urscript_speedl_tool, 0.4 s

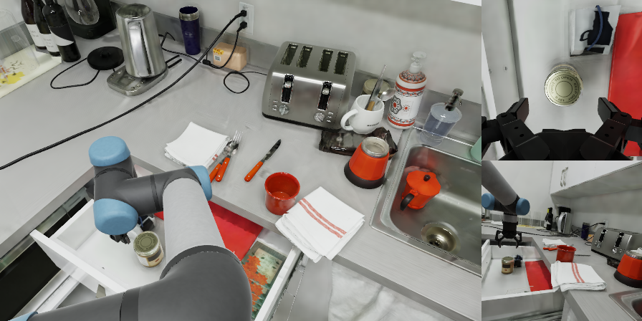R -264 769 472, 0 100 0, 51 0 86, 85. Camera 754, 1 73 68, 100 -1 0

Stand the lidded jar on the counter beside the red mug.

speedl(in_tool([-0.002, 0.009, 0.143, 0.00, 0.00, -0.04]), a=5)
rq_move(0)
